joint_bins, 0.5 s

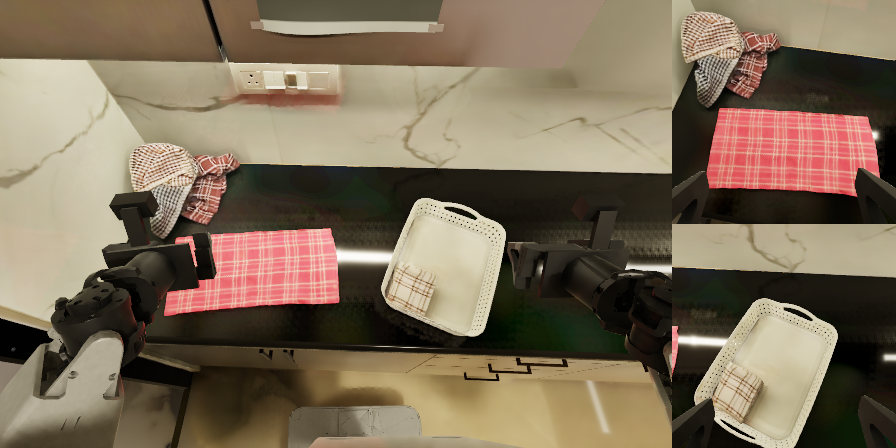R joints 25 -38 -2 149 -77 -55 -60, 381 -256 403, 74 0 -67, 1 -100 1, 89. L joints -27 36 10 -147 77 53 -58, 394 307 404, 76 8 -65, 11 -99 0, 89. Torso joints -64. Base. Head 0 60. Camera 163 61 867, 50 0 -87, -1 -100 -1

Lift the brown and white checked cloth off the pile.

128 128 128 128 128 128 128 253 128 128 128 128 128 128 128 254 128 145 119 128 128 128
